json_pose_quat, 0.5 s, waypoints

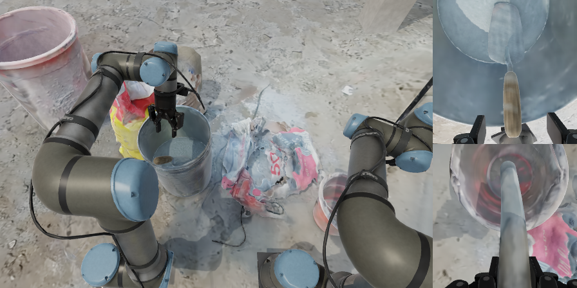R 392 -623 408, 10 2 -99, -10 99 0, 34. L 453 150 446, -43 6 -90, -39 -91 13, 66. Camera -97 -43 1245, 54 0 -84, 3 -100 1
{"right": {"position": [0.392, -0.623, 0.408], "rotation": [0.052, -0.052, 0.997, 0.005], "gripper": 0.034}, "left": {"position": [0.453, 0.150, 0.446], "rotation": [0.019, 0.953, -0.208, -0.221], "gripper": 0.066}}

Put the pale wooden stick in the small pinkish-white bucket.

{"right": {"position": [0.389, -0.624, 0.283], "rotation": [0.052, -0.061, 0.997, 0.005], "gripper": 0.000}, "left": {"position": [0.438, 0.152, 0.412], "rotation": [0.019, 0.953, -0.209, -0.221]}}
